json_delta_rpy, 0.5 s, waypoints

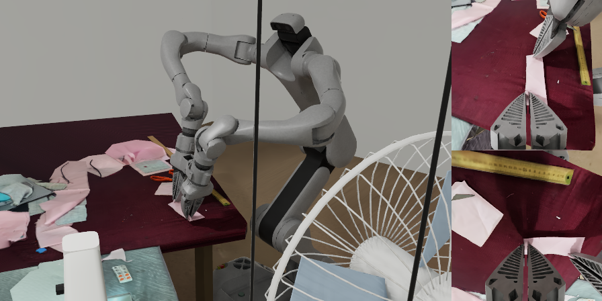R 461 -69 40, 25 0 -97, 0 100 0, 8. L 493 69 40, 0 -42 -91, -100 0 0, 8. Base. Camera 1245 1400 828, -53 -78 -34, -83 56 0

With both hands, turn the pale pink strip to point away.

{"right": {"position": {"x": 21.3, "y": -0.9, "z": 1.0}, "rotation": {"roll": 0.3, "pitch": -0.1, "yaw": 12.0}, "grip": 0.03}, "left": {"position": {"x": -12.1, "y": 1.0, "z": -2.2}, "rotation": {"roll": -0.2, "pitch": 0.1, "yaw": 13.6}, "grip": 0.02}}
